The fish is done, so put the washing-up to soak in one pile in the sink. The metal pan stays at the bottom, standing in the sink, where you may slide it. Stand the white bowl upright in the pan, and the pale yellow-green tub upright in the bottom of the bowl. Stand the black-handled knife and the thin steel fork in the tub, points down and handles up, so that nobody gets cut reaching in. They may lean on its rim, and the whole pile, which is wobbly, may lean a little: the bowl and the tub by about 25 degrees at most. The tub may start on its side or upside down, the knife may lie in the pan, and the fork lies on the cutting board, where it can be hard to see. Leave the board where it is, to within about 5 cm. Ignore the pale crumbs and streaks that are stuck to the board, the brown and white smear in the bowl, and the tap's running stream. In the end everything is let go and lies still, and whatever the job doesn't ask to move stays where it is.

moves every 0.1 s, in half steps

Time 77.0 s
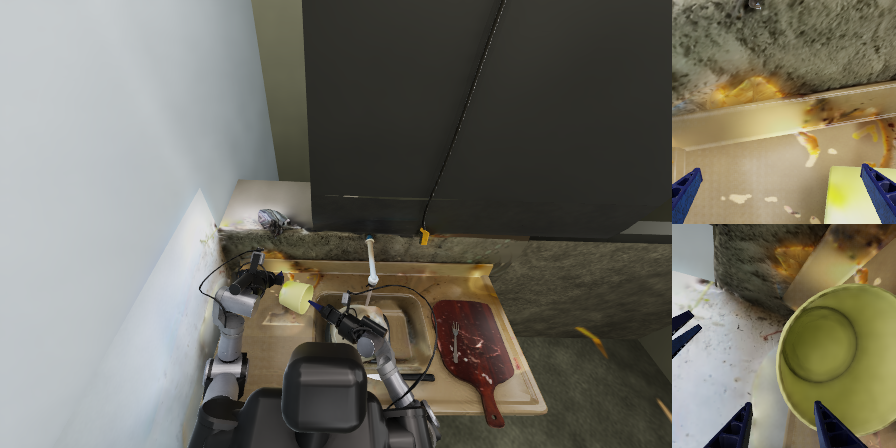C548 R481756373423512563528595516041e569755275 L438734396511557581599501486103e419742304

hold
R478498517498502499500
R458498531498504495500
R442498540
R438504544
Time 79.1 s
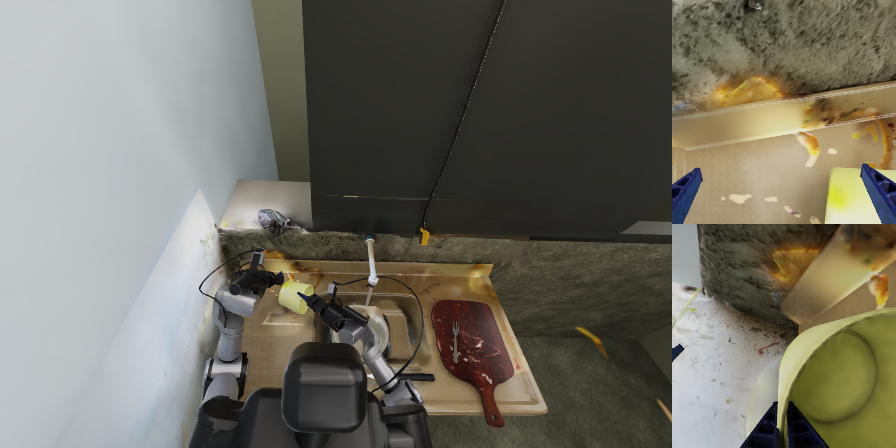C548 R467755384425515565531594514007e562753288 L438734396511557581599501486103e419742304

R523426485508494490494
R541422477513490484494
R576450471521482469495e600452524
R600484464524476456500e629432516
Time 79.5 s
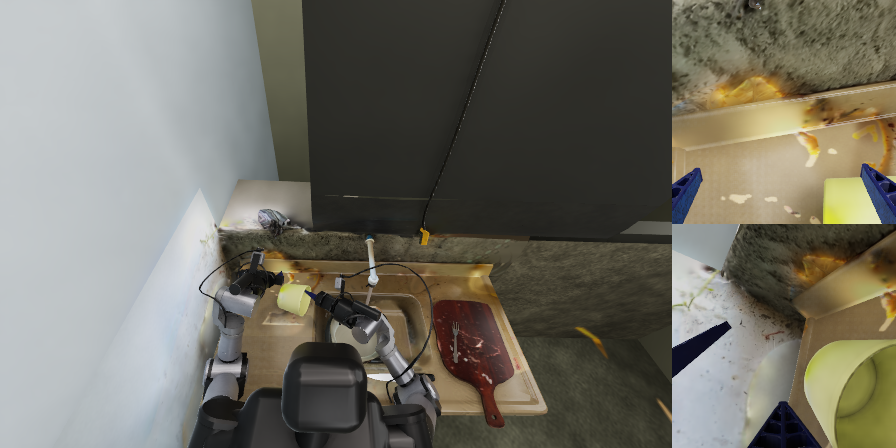C548 R479743378422522558545585528000e574747291 L438734396511557581599501486103e419742304

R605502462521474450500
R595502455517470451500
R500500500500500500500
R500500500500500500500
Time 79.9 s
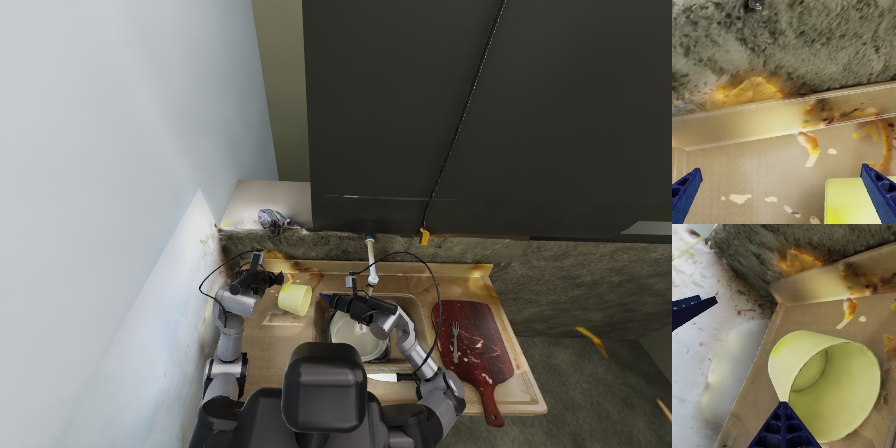C548 R490742373421532552555573541000e588737293 L438734396511557581599501486103e419742304

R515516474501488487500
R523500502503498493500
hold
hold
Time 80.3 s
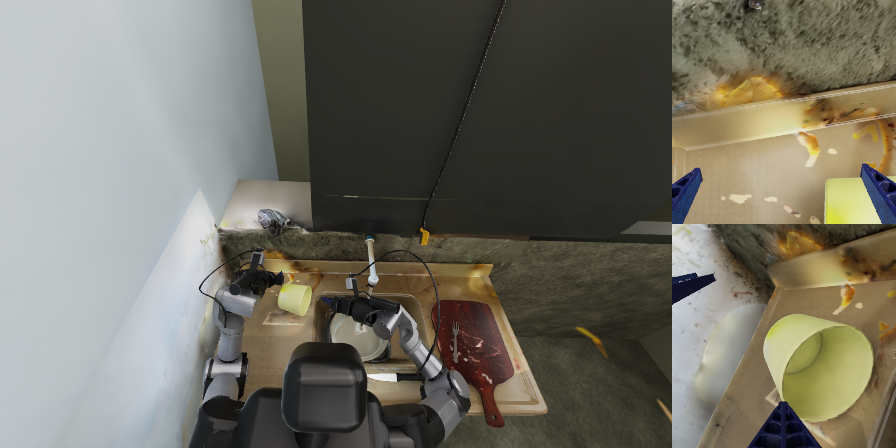C548 R492743372420534550557570543000e591735292 L438734396511557581599501486103e419742304

R502504501
R500504500
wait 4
R494508500495506509514
R485516501489510517509
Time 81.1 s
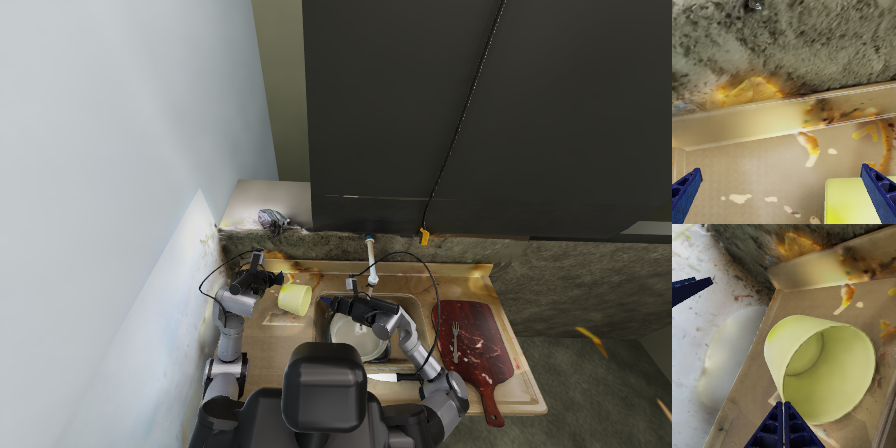C548 R491744372420533551555573540006e589737291 L438734396511557581599501486103e419742304

R471528497482514529519
R463536501476520540514
R462542498474520544523
R466540500475520542516
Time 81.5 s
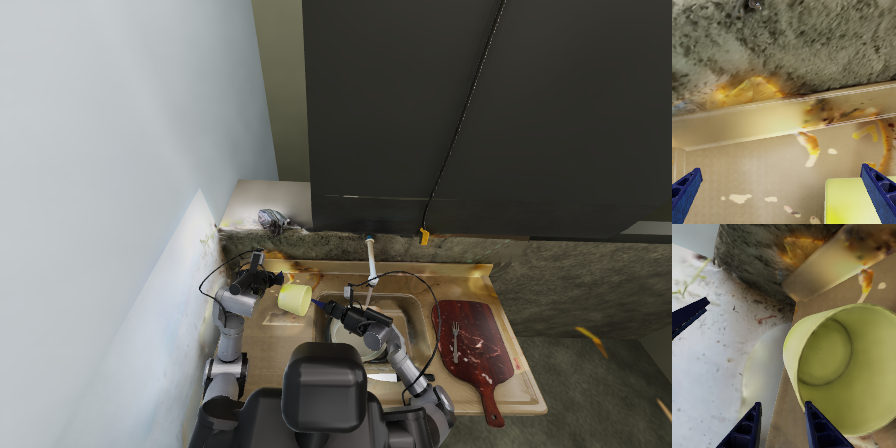C548 R483750372420518557535592520032e581748283 L438734396511557581599501486103e419742304

R477532499480516529514
R484522498488510519508
R494508500496506511500
R498506499
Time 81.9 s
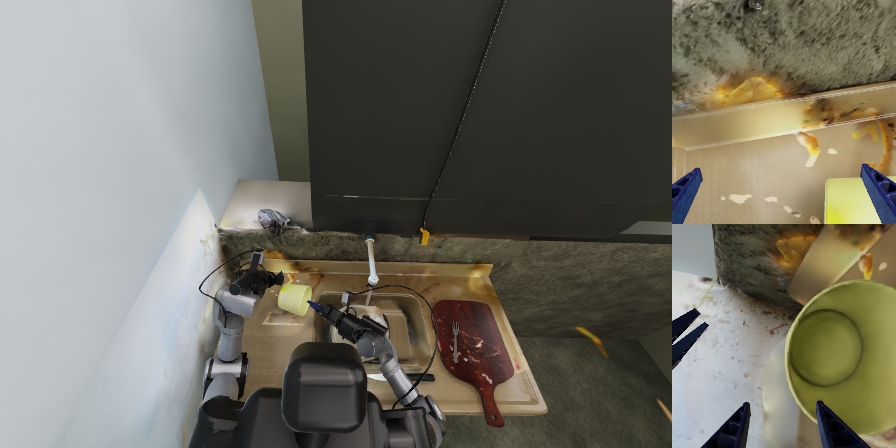C548 R480754372422513561524596511043e574753278 L438734396511557581599501486103e419742304

hold
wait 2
R480506518499504497500
R458512535
R439510541500502500500
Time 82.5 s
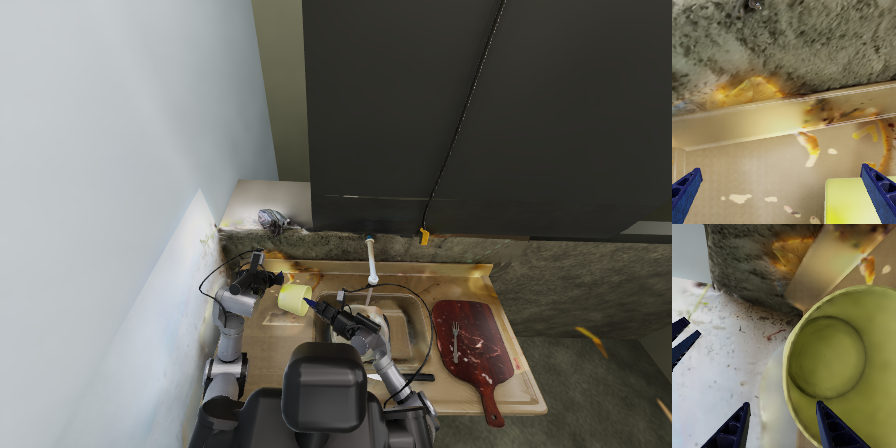C548 R474756377423514563525596510043e569754281 L438734396511557581599501486103e419742304

R437514551
R451508539
R470506527
R489504513501500498460
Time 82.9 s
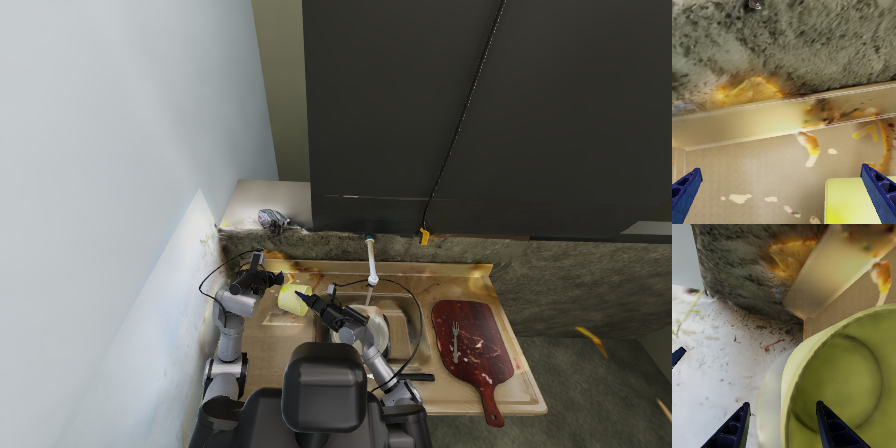C548 R466757384424514563525596510036e561753288 L438734396511557581599501486103e419742304

R497500503501500498460e516490515
R500500500500500500471e517492511
R499498497503498499491
R498498499500500500493
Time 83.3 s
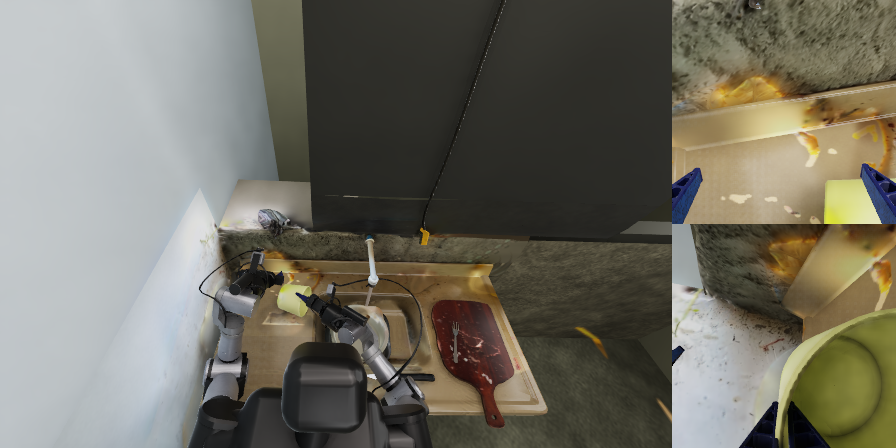C548 R465758384424514563526596510008e562752289 L438734396511557581599501486103e419742304

R500498500500500500493
R500498500500500500493
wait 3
R501476498
R502454494
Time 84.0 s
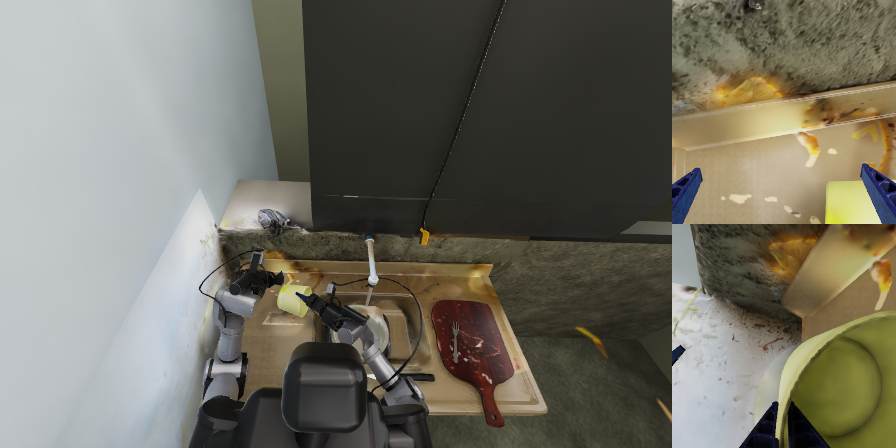C548 R466755383424515563527596509007e562752290 L438734396511557581599501486103e419742304

R507440494504500500493
R511444494503498497493
R532454489507494488493e545480517
R553460486514492480493e566470519
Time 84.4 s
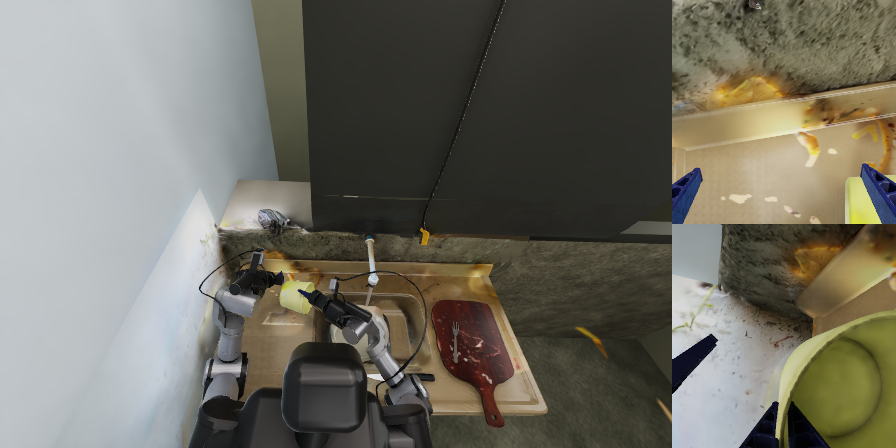C548 R471746381423518561533594514007e568749291 L438734396511557581599501486103e419742304

R582482476520484465493
R606496466525478452493
R607500469520480448493
R585498462513478451493
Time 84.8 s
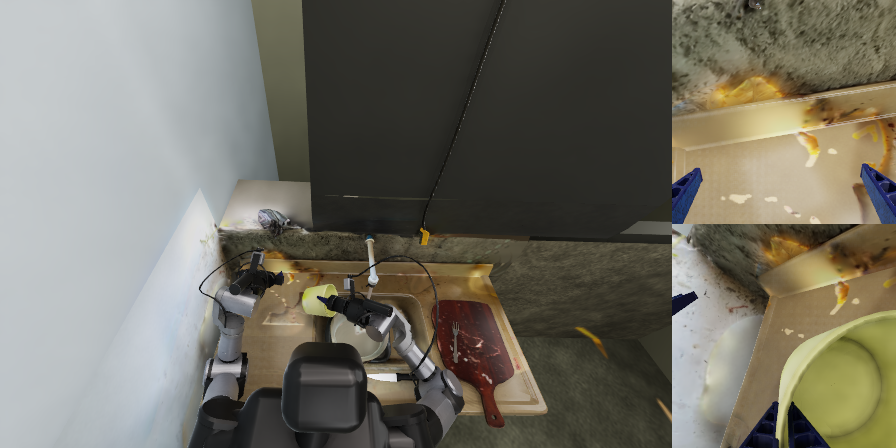C548 R491746373423537553558574532007e588735294 L438734396511557581599501486103e419742304

R567492462506478451493
R558492462498480450493
R545488457495478451493
R545492457495478451493
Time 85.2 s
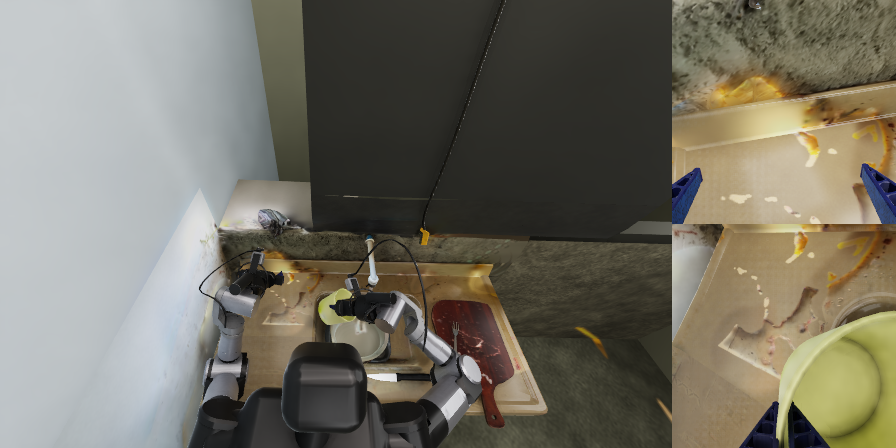C548 R503746364435565539576550542007e596719302 L438734396511557581599501486103e419742304

R544492459495478451493
R546492460494478448493
R545496462494478450493
R544498464495480453493e471450540
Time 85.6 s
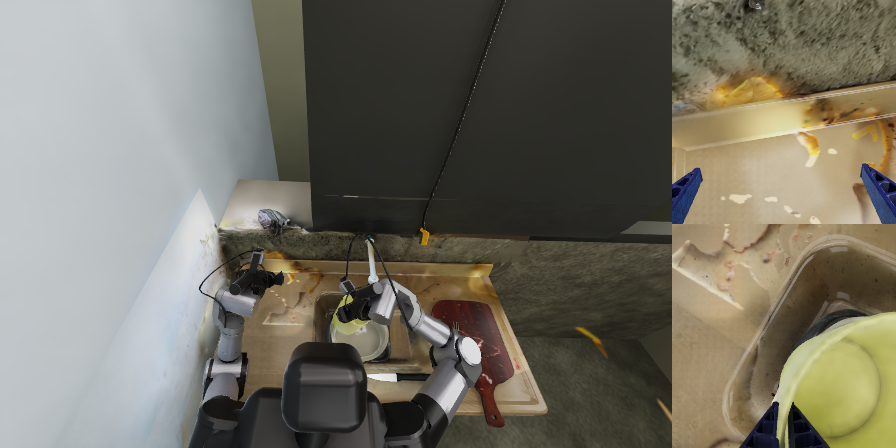C548 R513745354459587526581523553007e593706311 L438734396511557581599501486103e419742304

R539514466494484459493
R529528469497484464493
R525546475496488471493
R519554484498490478493e495482507
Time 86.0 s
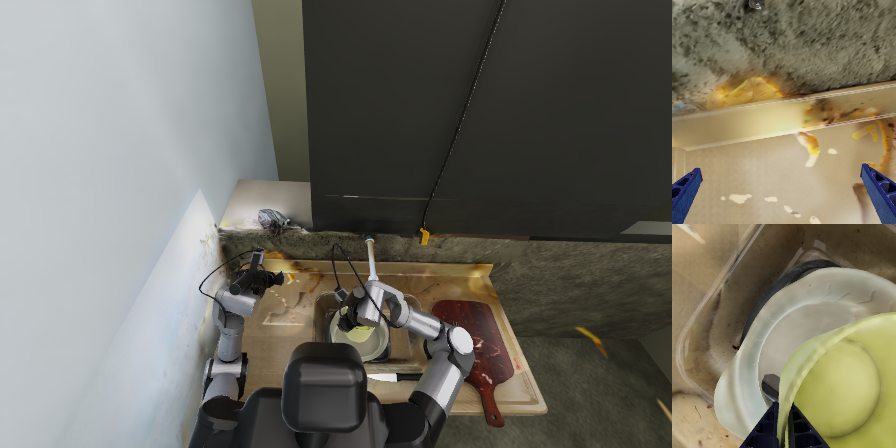C548 R519753348478595520579505561007e588702315 L438734396511557581599501486103e419742304

R516568487498492484493e502490501
R514576491498496489493
R507590492498498493493
R502600494
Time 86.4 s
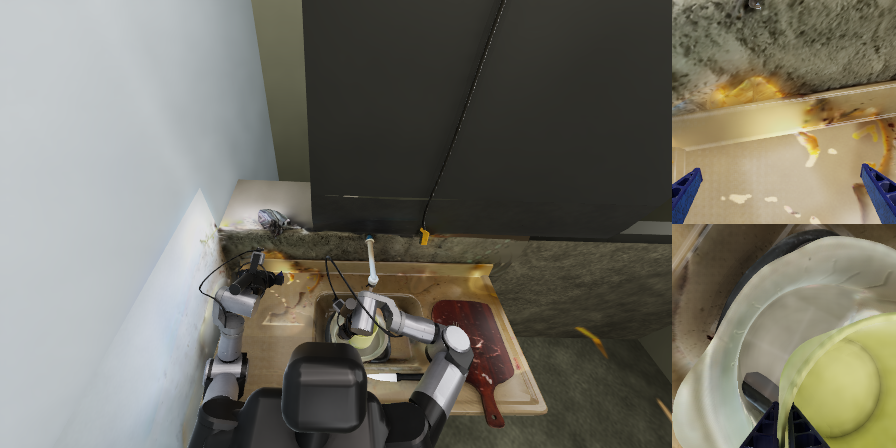C548 R521769347484597520577499563007e588705314 L438734396511557581599501486103e419742304

R502584494
R501566496
R499532502
R503510499
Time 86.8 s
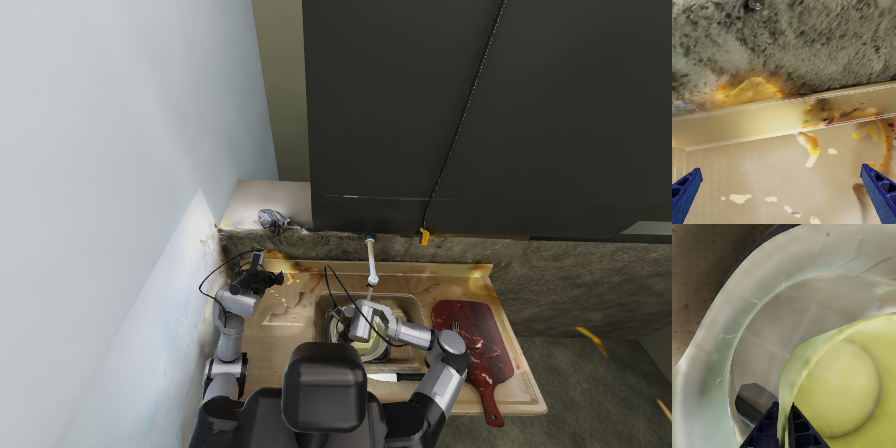C548 R521780346485597519577500564007e588711313 L438734396511557581599501486103e419742304

hold
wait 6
R497506501500498500493
R494510498500496500493
R493512495
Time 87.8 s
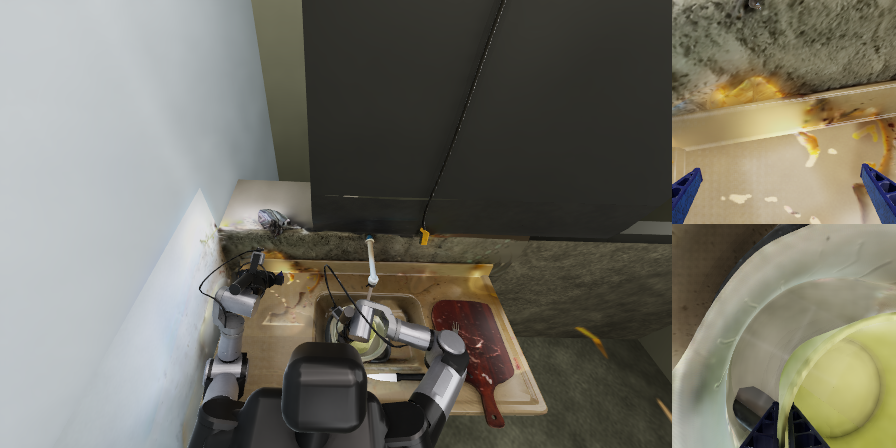C548 R520781347484597519576500565007e588711313 L438734396511557581599501486103e419742304

R495514496500496500493
R495516496
R498512495
R498510495
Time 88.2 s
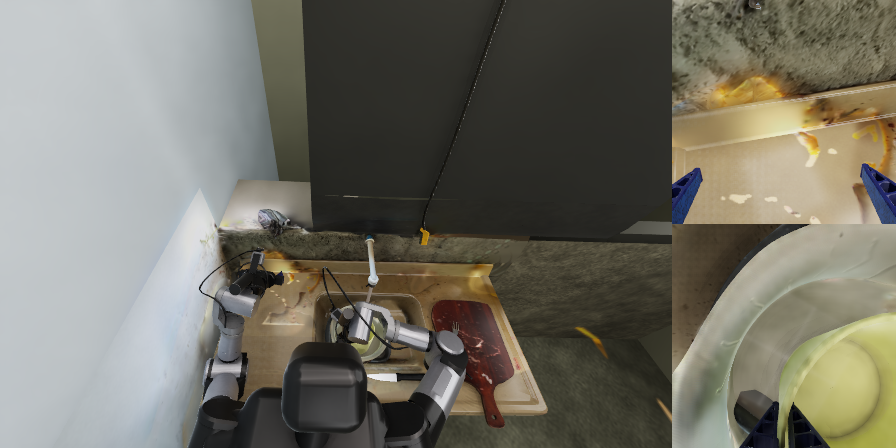C548 R520784346484597519575499566007e588713312 L438734396511557581599501486103e419742304

R499512497
R499510497498498499525
R499504497498498499525
R499500497500500500518
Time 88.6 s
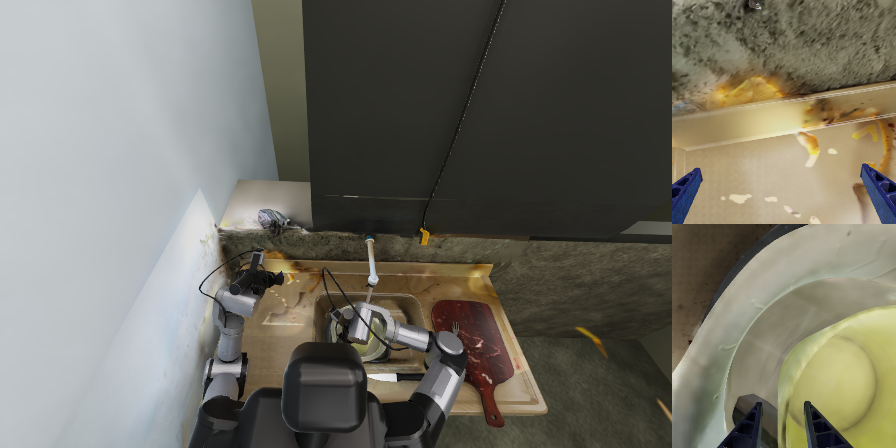C548 R520785346484597519575499566029e588713312 L438734396511557581599501486103e419742304

hold
R497502497
R499502497
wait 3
Re495528492
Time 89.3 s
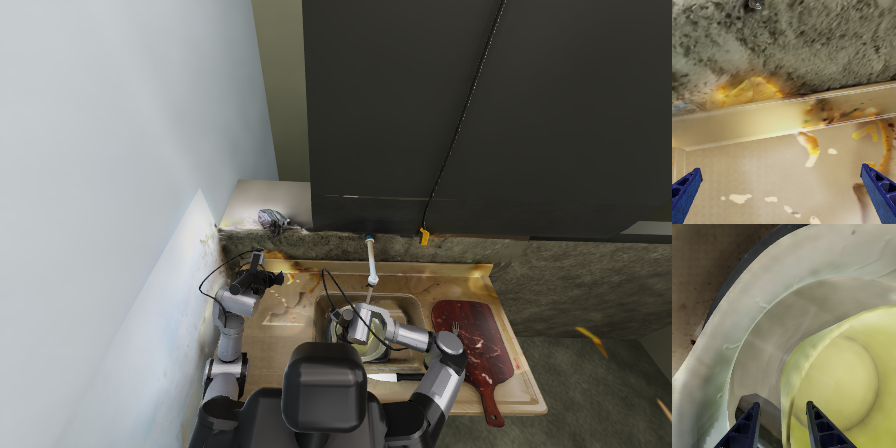C548 R520785346484597519575499566031e587715312 L438734396511557581599501486103e419742304

Re488554482
Re481564478
Re476568473
Re475564475
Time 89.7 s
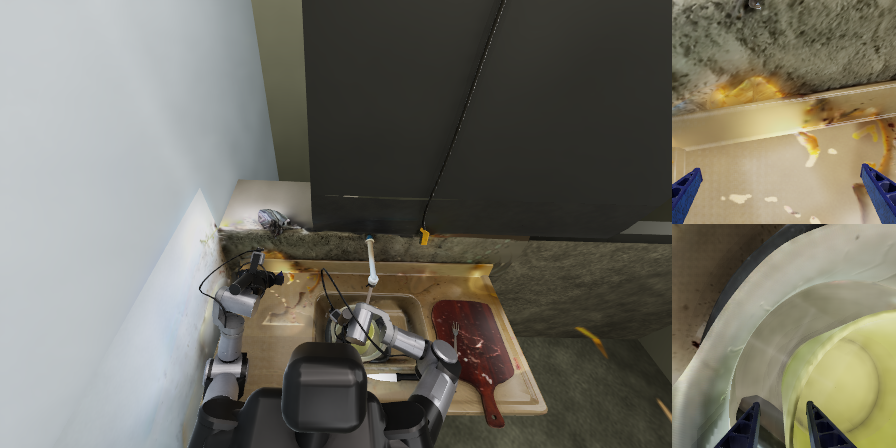C548 R519785346484597519574499567031e585724309 L438734396511557581599501486103e419742304

R504500500
R508500501
R508500501
R504502500
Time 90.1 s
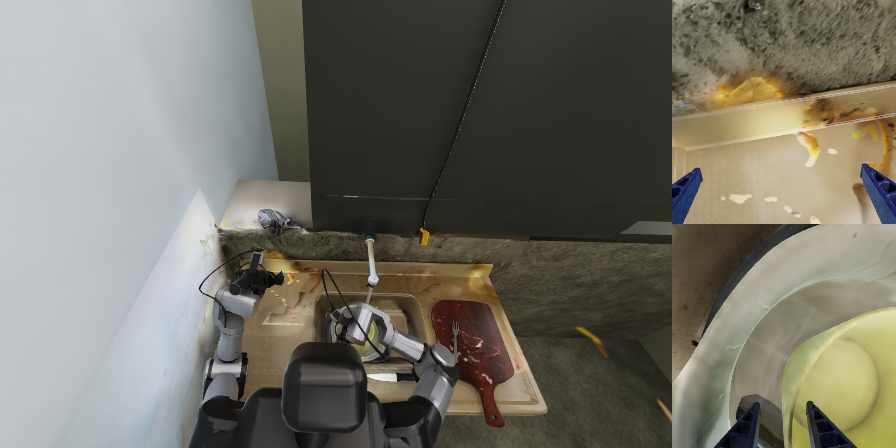C548 R519785346484597519575499566031e583727307 L438734396511557581599501486103e419742304

hold
hold
hold
hold
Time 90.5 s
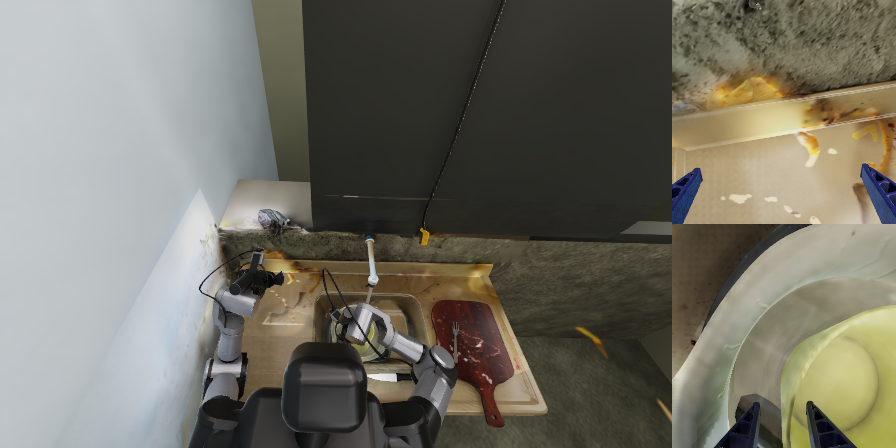C548 R520785346484597519575499566031e583728307 L438734396511557581599501486103e419742304

hold
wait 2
R504472495
R510446491
R526414489502502501500e537434516
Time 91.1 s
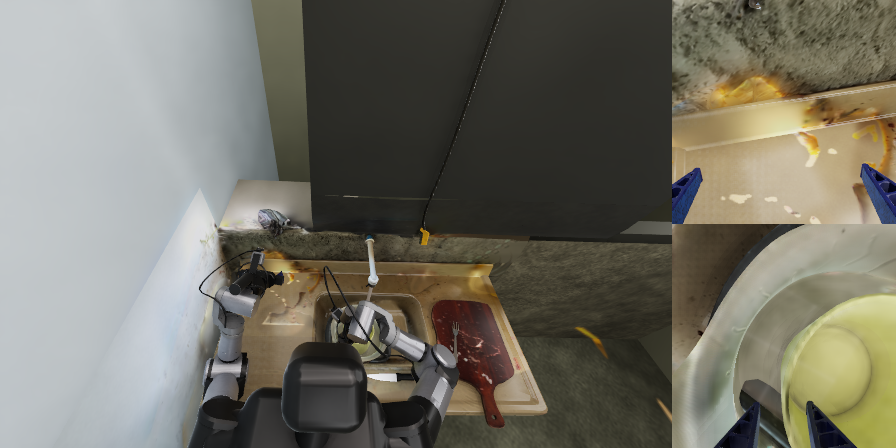C548 R522778344484597518575500566031e585725307 L438734396511557581599501486103e419742304

R541396484504506501500e553414512
R580414493508518501500
R611442490510528502500
R628458486508532501505e606414404
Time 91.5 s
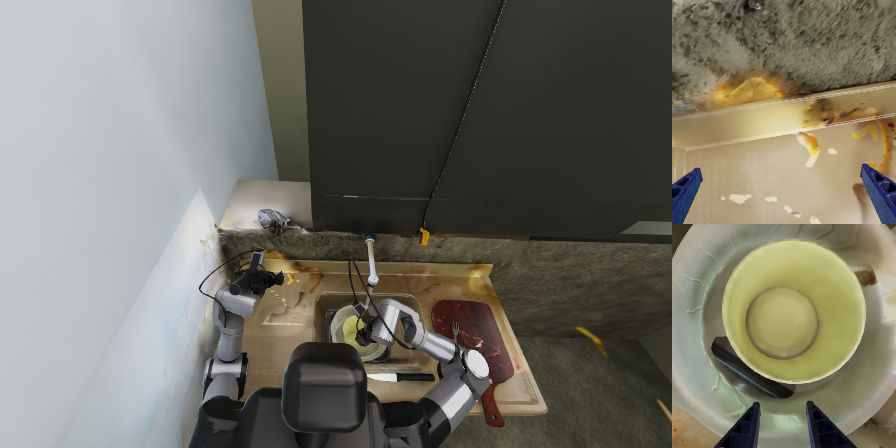C548 R541762341487596525585498553032e601709299 L438734396511557581599501486103e419742304

R628460486508534501505e598394386
R635468488508536501505
R632476485508534501500
R635486484508536501500
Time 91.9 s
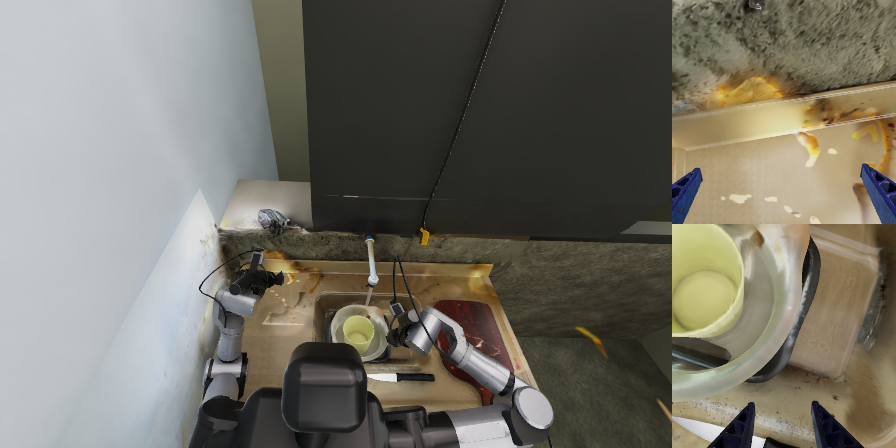C548 R567755339492594533595497530037e616690273 L438734396511557581599501486103e419742304

R636494482506536500500
R654504480507542503500e505604388
R664512480510546502500e491604396
R647522482507542503500
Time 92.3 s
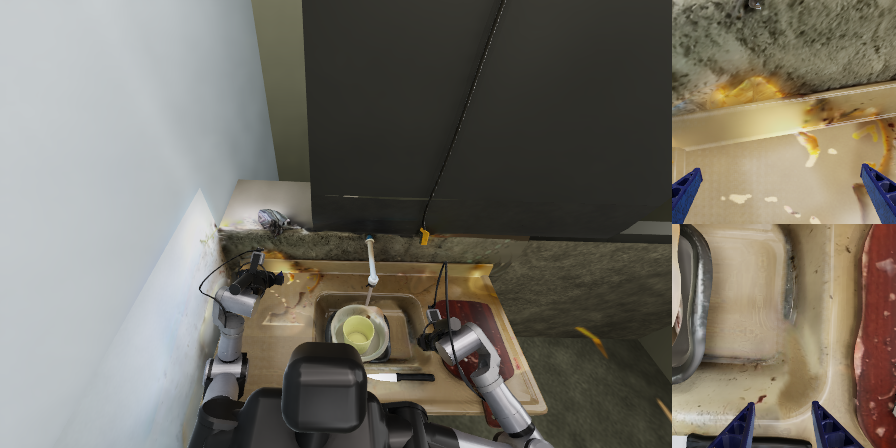C548 R597757336501592540600497503037e616702253 L438734396511557581599501486103e419742304

R634528486507536503500
R634536486507538503500
R632538487507538503500
R599552489506528502500e484540481
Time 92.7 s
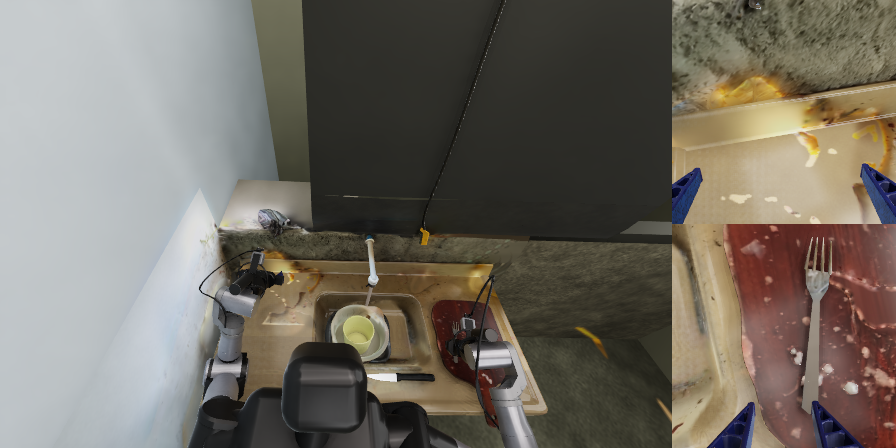C548 R625765333511590543597499477037e613710244 L438734396511557581599501486103e419742304

R568564492504518501500e483544489
R527564498503508503500
R506554500
R497530503
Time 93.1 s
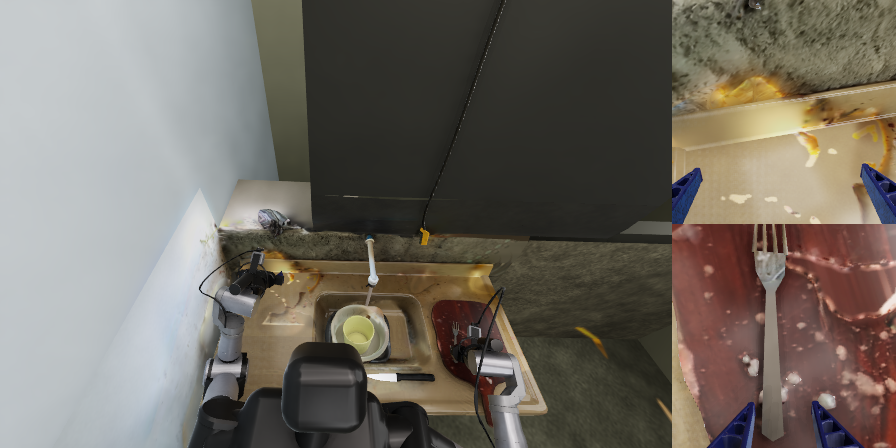C548 R631776332513589544596500472037e610717242 L438734396511557581599501486103e419742304

R497508503
R499498504
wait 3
R495504502
R494510500
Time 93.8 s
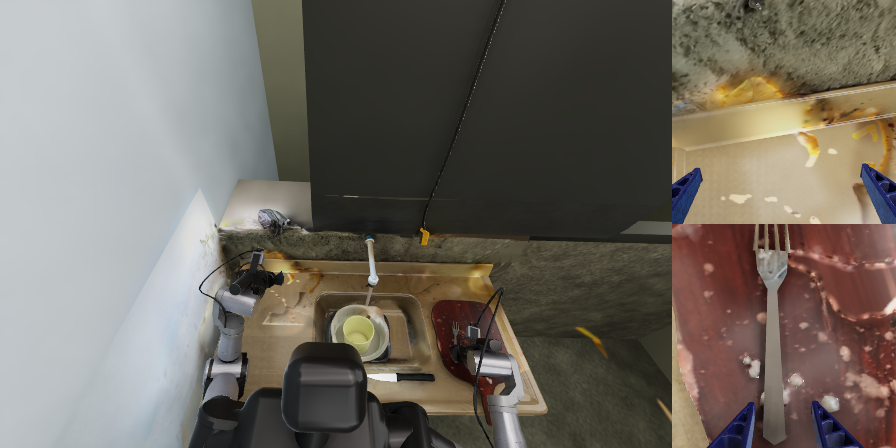C548 R631777332513589544596500472037e610718242 L438734396511557581599501486103e419742304

R492510499
R494510498
R494514498500502500500
R494512498
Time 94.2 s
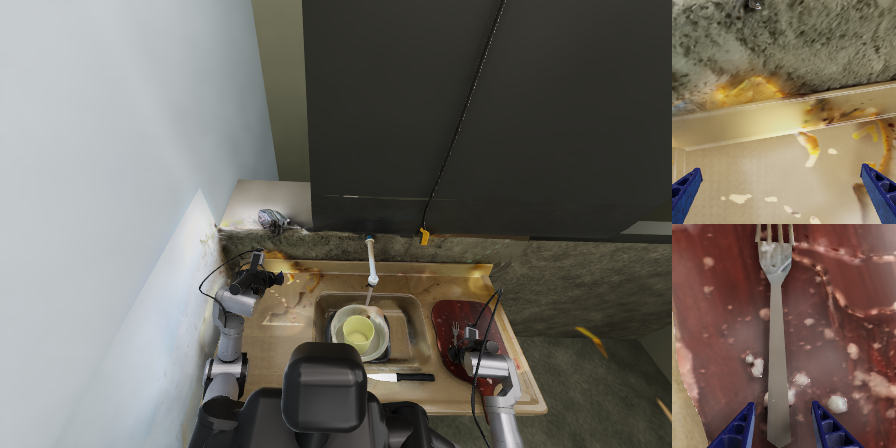C548 R630779332513589544596500471037e609719241 L438734396511557581599501486103e419742304

R496510499
R498510499
R498512499
R498512499
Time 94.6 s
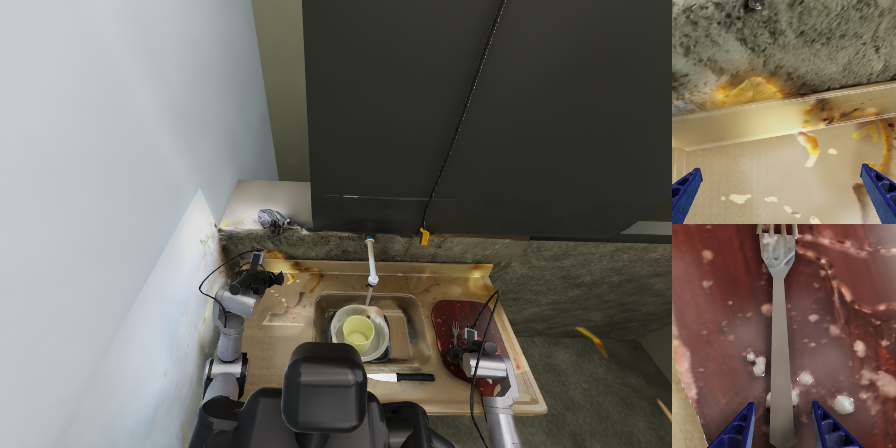C548 R629781332513589544596500471037e609720241 L438734396511557581599501486103e419742304

R500512500
R500512500
R499514497
R500500500
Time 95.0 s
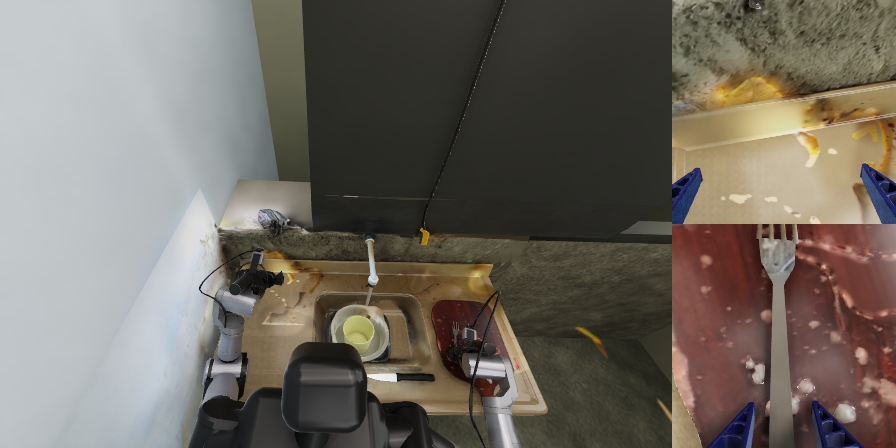C548 R630782333514588545596500471037e608720241 L438734396511557581599501486103e419742304

R500500500500500500500
hold
hold
R499502497500500500462
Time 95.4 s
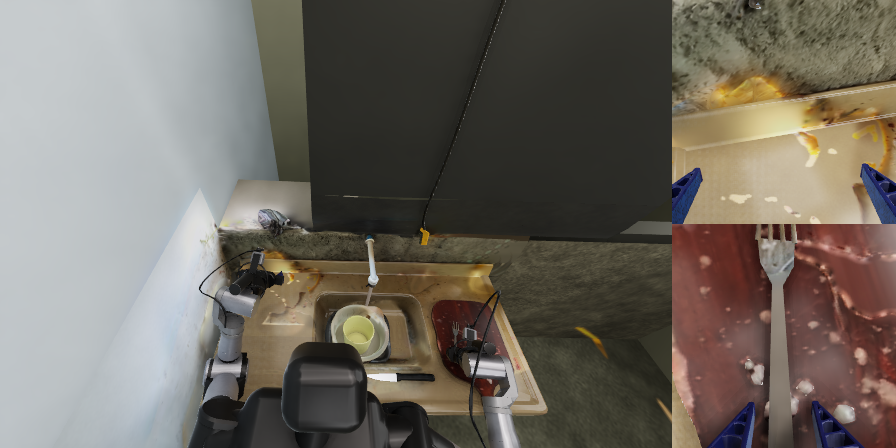C548 R630782333514588545596500471030e608720241 L438734396511557581599501486103e419742304

R499500497500500500462
R501500498500500500477
R501502498500500500488
R500500500500500500488
R500500500500500500488
R498474499
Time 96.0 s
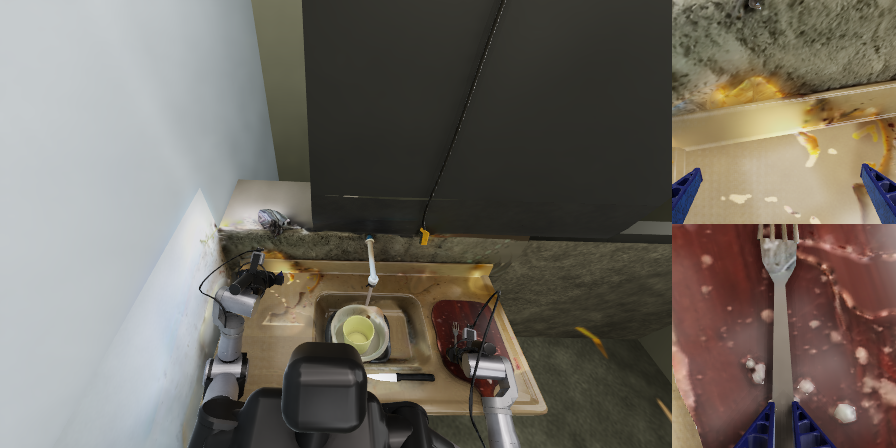C548 R630781333514588545596500471013e609720242 L438734396511557581599501486103e419742304

R494446500499502502490
R457430511495510509490
R421432514490518515490
R386444522488522521490
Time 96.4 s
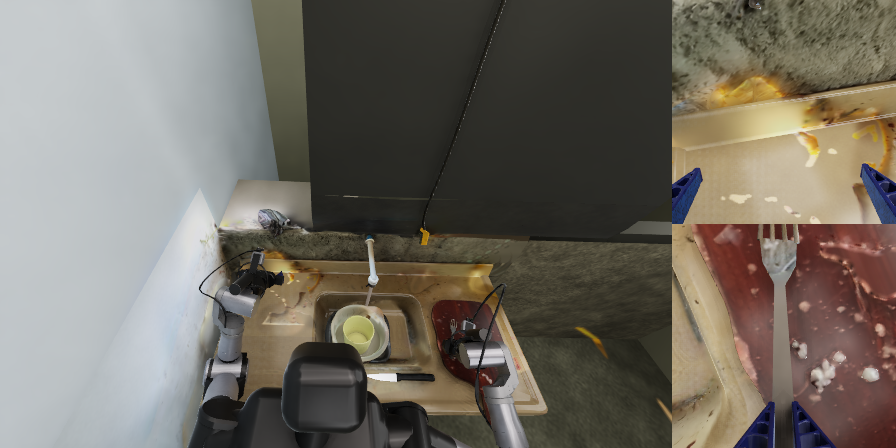C548 R618769333510592538591507459013e612715248 L438734396511557581599501486103e419742304

R365462522484528526490
R356466523481528527490
R358466522481528527490
R361466521481528527490e507444591
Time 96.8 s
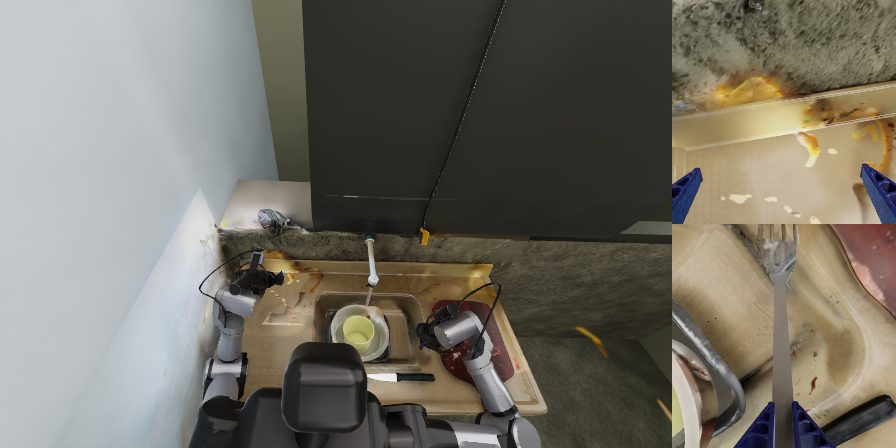C548 R588763337496597523575517437013e614710267 L438734396511557581599501486103e419742304

R359466520481528527490e500442588
R365468520482530525490
R361468521483530528490
R358466522482530529490e468498582
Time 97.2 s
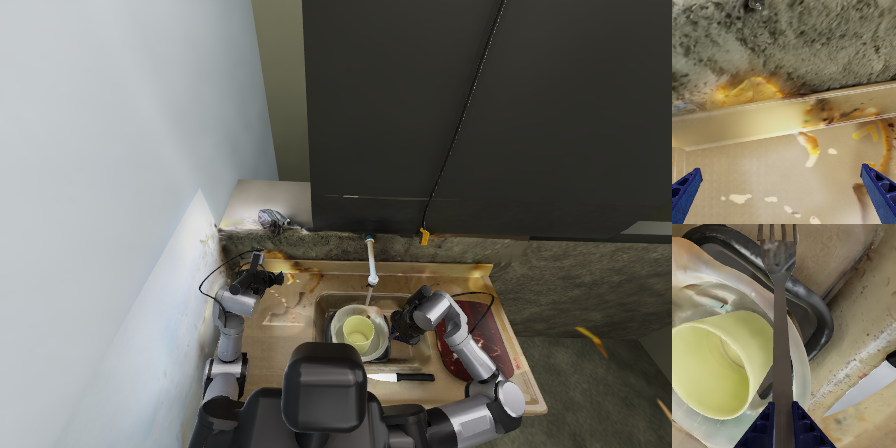C548 R558756341480597511553520418013e610706286 L438734396511557581599501486103e419742304

R356464521482530529490e465494579
R361466521483530528490
R357466519482528529490
R362466519483528528490
